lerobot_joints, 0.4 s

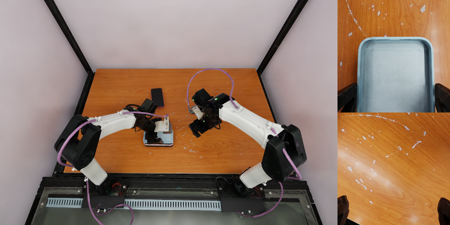R joints 33 90 69 -62 0 0, 249 -141 118, 10 7 -99, 56 -83 -1, 87. L joints -35 97 55 -31 25 53, 241 56 54, -2 -51 -86, -100 1 2, 75. Camera -115 2 857, 52 2 -85, 1 -100 -2
{"right_j1.pos": 33.2, "right_j2.pos": 89.5, "right_j3.pos": 68.6, "right_j4.pos": -61.9, "right_j5.pos": 0.1, "right_j6.pos": -0.3, "right_grip.pos": 99, "left_j1.pos": -34.5, "left_j2.pos": 96.8, "left_j3.pos": 54.7, "left_j4.pos": -31.1, "left_j5.pos": 25.5, "left_j6.pos": 52.7, "left_grip.pos": 85}

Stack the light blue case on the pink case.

{"right_j1.pos": 33.2, "right_j2.pos": 89.5, "right_j3.pos": 68.6, "right_j4.pos": -61.9, "right_j5.pos": 0.1, "right_j6.pos": -0.3, "right_grip.pos": 100, "left_j1.pos": -35.1, "left_j2.pos": 97.1, "left_j3.pos": 54.3, "left_j4.pos": -30.4, "left_j5.pos": 24.2, "left_j6.pos": 51.8, "left_grip.pos": 72}
